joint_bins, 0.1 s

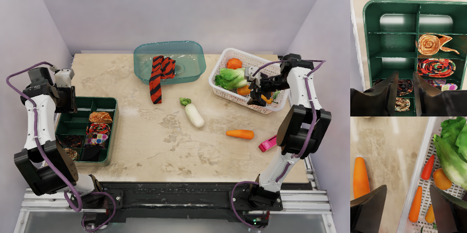R joints -14 109 96 -72 -45 -95, 393 -300 171, 22 67 -71, 97 -17 14, 68. L joints 23 83 72 -49 11 19, 314 412 178, 51 0 -86, 0 -100 0, 24. Camera -154 6 977, 48 0 -88, 1 -100 0

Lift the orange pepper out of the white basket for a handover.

125 135 137 125 125 125 207 128 128 128 128 128 128 73
